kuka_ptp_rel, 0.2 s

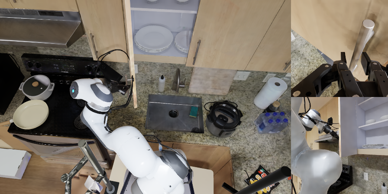R joints 18 -40 35 -130 -30 103 -92, 331 247 760, 65 -44 -62, -56 -83 1, 31. Camera -340 19 1637, 57 10 -82, 18 -98 0

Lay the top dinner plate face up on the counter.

PTP_REL {A1 0.32, A2 -0.52, A3 1.53, A4 1.91, A5 1.38, A6 -2.61, A7 -0.07}
GRIP(30.5)
